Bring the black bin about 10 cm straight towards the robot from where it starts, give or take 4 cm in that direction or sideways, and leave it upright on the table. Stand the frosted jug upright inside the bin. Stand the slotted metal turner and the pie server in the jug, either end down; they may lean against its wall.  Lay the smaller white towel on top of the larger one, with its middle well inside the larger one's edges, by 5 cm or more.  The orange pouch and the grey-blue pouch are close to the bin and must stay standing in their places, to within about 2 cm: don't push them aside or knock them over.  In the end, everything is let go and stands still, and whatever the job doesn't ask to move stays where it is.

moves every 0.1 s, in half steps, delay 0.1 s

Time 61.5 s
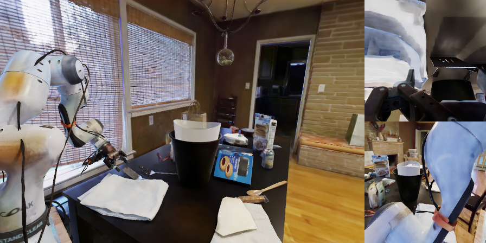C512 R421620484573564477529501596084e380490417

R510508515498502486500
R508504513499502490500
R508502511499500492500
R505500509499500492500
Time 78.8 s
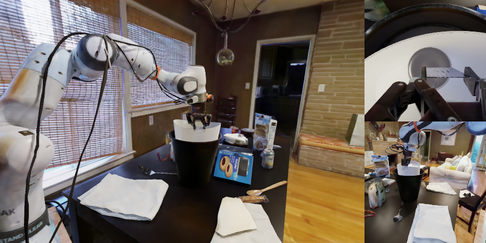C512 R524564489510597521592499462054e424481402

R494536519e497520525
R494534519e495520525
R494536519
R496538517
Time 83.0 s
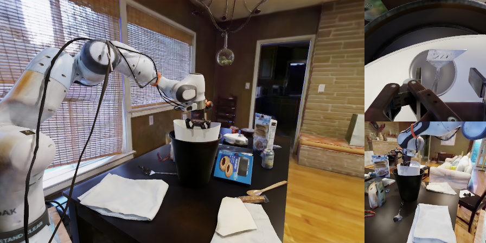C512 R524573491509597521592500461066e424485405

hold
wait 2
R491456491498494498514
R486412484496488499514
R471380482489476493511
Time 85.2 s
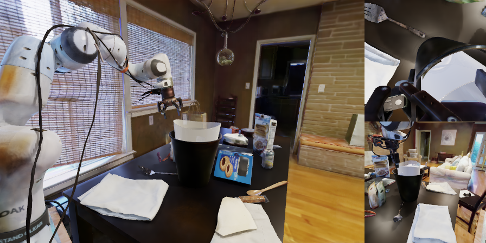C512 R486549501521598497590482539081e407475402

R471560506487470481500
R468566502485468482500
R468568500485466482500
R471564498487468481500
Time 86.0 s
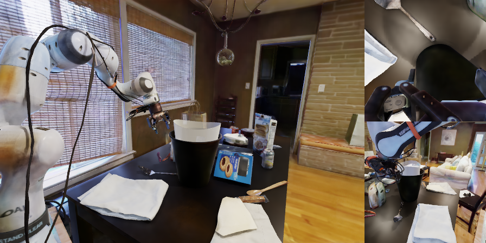C512 R473571501534594490571481568081e400475403

R473572497487464481500
R478568499488466483500
R476572501486466484500
R478576503485464482500
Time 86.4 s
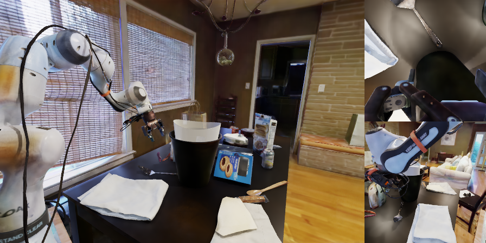C512 R466582499540591489558484580081e397475404

R483572506487466481500
R481578507487466481500
R481580509485464482500
R483574510487466481500
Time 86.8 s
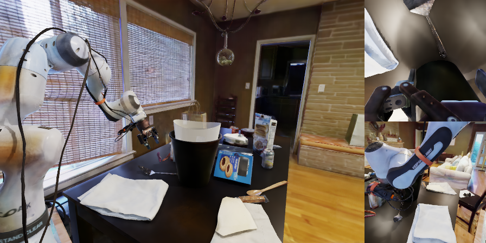C512 R460593498546588489544488589081e394477406

R481578511487464481500
R481578511487464481500
R483574510488466483500
R494552513492476485500
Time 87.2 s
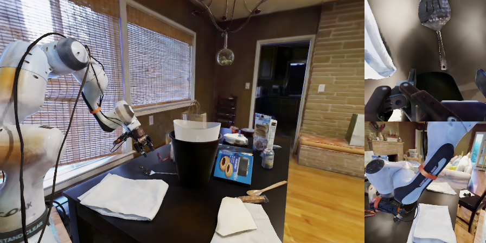C512 R454605496552585490528493596081e391480410

R498544516494478487500
R502534518496480486500
R504532518496482486500
R504530516496484488500
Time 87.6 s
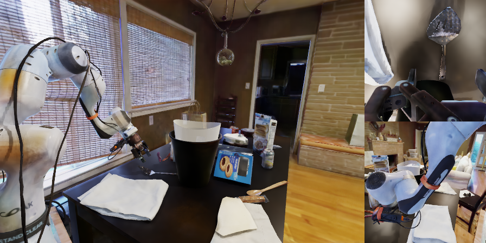C512 R450612496556582492518498598081e388483413

R506528517498486488500
R508524517499486490500
R508520517501488490500
R508520517501488490500
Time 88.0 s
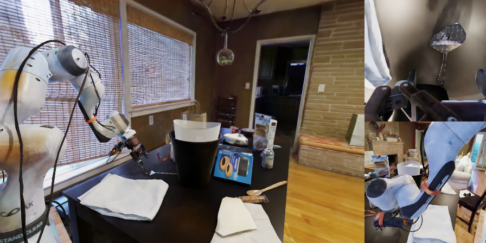C512 R449616495558581492513500599081e387485414

R508518517501488490500
R511516519501490490500
R513510519501492490500
R517506518503494492500
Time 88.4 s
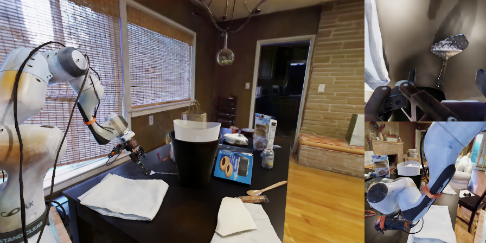C512 R447618495559581493510502600081e386486415

R517502520503494492500
R519502520505496491500
R519502520505496491500
R518502518503496494500
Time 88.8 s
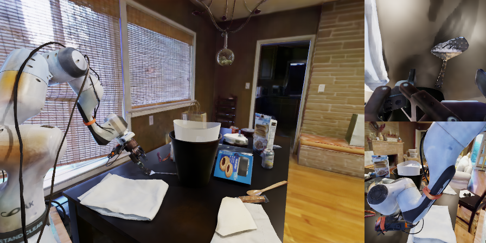C512 R447618496559580494508502600081e385487415

R514500516503498494500
R508500513
R503498510
R501498504
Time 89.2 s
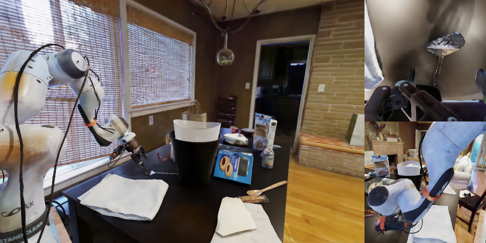C512 R449619497562579495507500600081e385488416

hold
hold
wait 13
R504518497499500492500
R510534497498500484500
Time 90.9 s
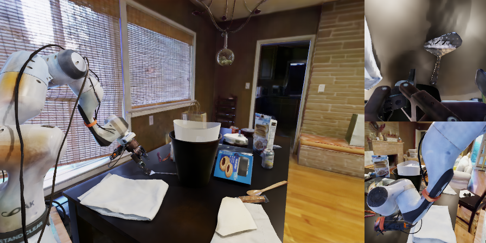C512 R450619498562578496507500600081e384489417

R510536497498500484500
R510542501497500480500
R513540506499498480500
R516534514499498478500
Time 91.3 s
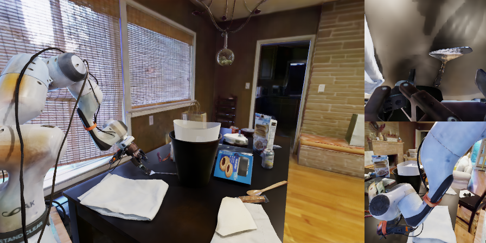C512 R450623496566575495507501600081e382492419

R514530516499498480500
R513526519500500484500
R511522519500500488500
R510518517501500490500
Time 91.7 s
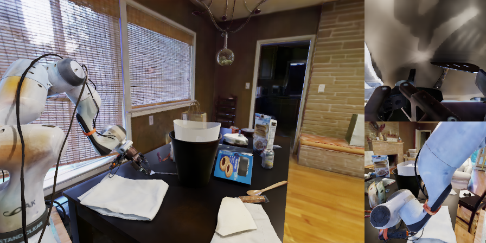C512 R451628496571571495506501600081e379496421

R508516515501500492500
R508514515501500494500
R506512515501498494500
R506510515501498494500
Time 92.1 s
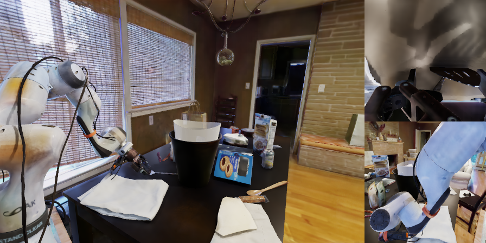C512 R452630496572570495507501600081e379499423

R504508516
R504506514
R504506514
R504504514
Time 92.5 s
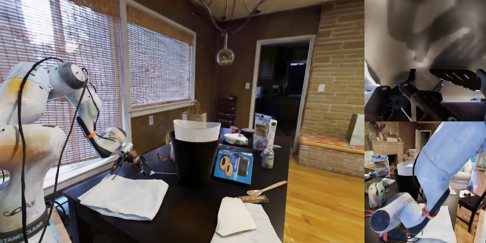C512 R452630496572569495507501600081e378500423

R504504514
R504504514
R501504510
R501504506
hold
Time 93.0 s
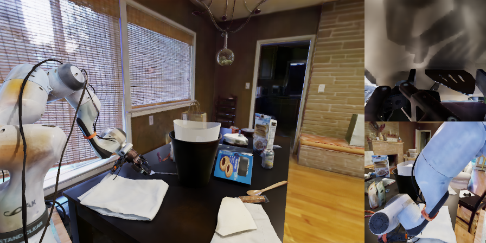C512 R452631498573568496506500600081e377501424

hold
hold
hold
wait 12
R498498498500502502460
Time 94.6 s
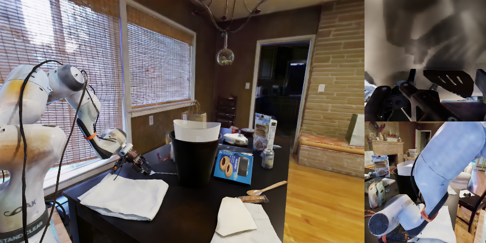C512 R452631498574567496506500600081e377502424

R498498498500502502460
R497500496500502502460
R499500496500502502460
R499502496498502502460
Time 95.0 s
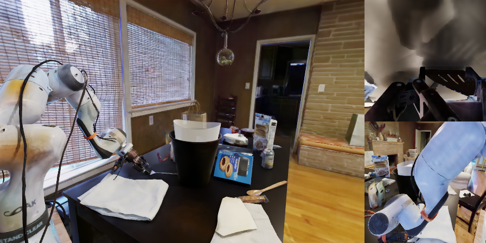C512 R452631498574567496506500600057e377502424

R499502496498500502460
R499502496498500500460
R499502496
hold
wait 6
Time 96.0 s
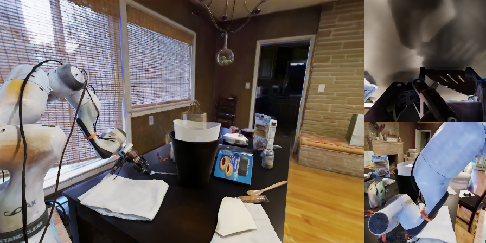C512 R452631498573568496506500600057e377501424

R482470502502506502490
R465440507507510505490
R447398513513522510490
R440362516520530513490
R447336509522538513490
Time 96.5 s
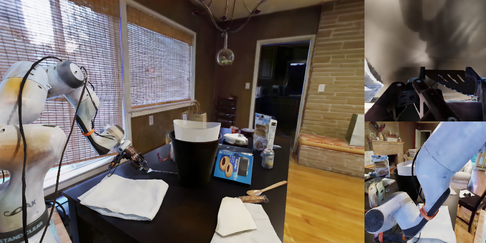C512 R448625499571570493513497599057e378497421

R456328502524540513490
R471328492524542513490
R482334486524544513490
R491336481524546511490
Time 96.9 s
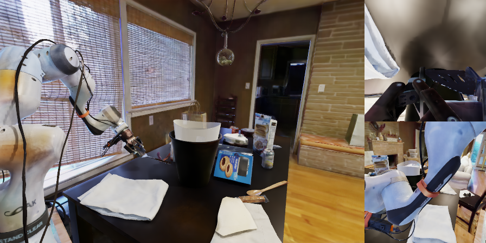C512 R441601499563576487533489594057e380483411

R500338482525548509490
R510338485525550507490
R517338488525550507490
R527338490525550505490
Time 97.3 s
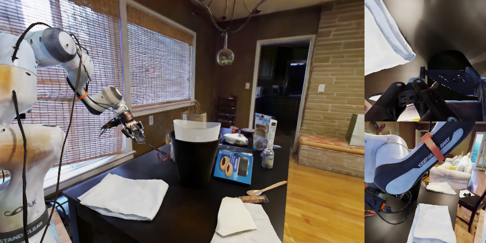C512 R441577495554582481554484583057e385473401

R533340494525550505490
R546344500525550503490
R557348505524550501490
R574356512524548499490
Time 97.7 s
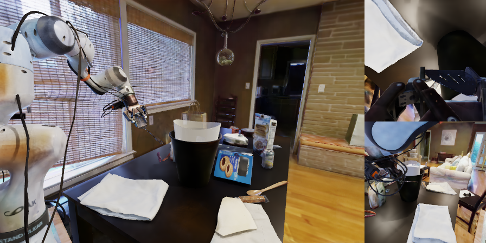C512 R445554492544587477572481567057e390468393

R585360519524546497490
R598370527524542495490
R607378534524540495490
R619392543525538493490
